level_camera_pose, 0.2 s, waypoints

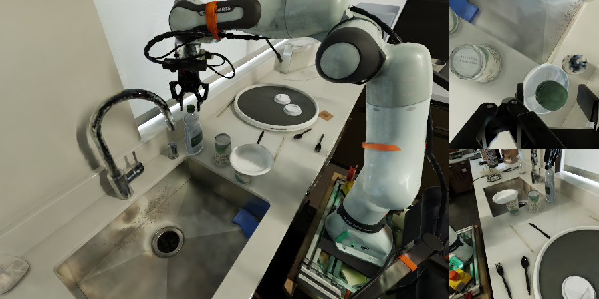R -128 438 689, -4 95 -30, -99 0 10, 60. Camera 824, 0 68 73, 100 0 0
R468610422496595470401500510060

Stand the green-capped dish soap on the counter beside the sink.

R468610422497595469401500510020
